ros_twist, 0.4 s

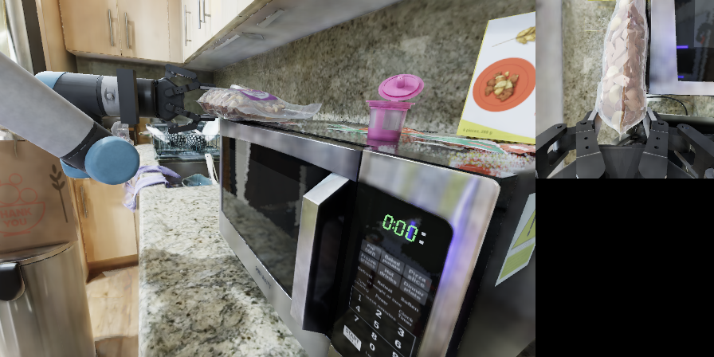R 656 17 320, 84 -54 -1, -1 0 -100, 46. Camera 322 -465 322, 71 65 -27, 69 -73 6

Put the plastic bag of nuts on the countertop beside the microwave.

twist: {linear: {x: 0.000, y: -0.001, z: 0.000}, angular: {x: 0.01, y: 0.01, z: 0.00}}
gripper: {position: 0.007}
